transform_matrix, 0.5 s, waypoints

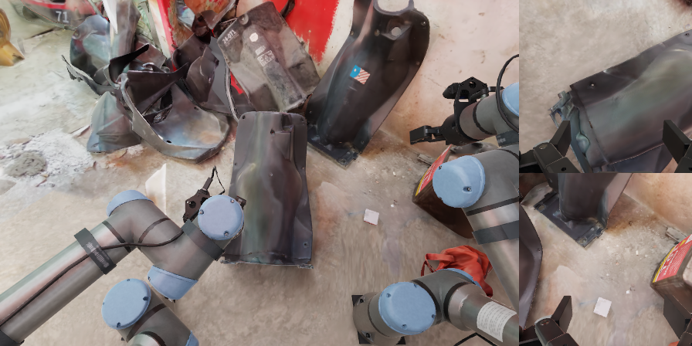R 372 -420 413, 47 -3 -88, -1 -100 3, 87. L 188 104 253, 36 3 -93, 85 -43 31, 88. Camera -134 40 980, 57 -2 -82, 1 -100 3
right matrix: 0.882 -0.007 0.470 0.372 0.007 -1.000 -0.028 -0.420 0.470 0.028 -0.882 0.413; gripper: 0.087
left matrix: 0.388 0.850 0.357 0.188 0.904 -0.426 0.033 0.104 0.180 0.310 -0.933 0.253; gripper: 0.088

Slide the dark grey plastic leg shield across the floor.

left matrix: 0.029 0.950 0.312 0.115 0.999 -0.032 0.003 0.061 0.012 0.312 -0.950 0.174
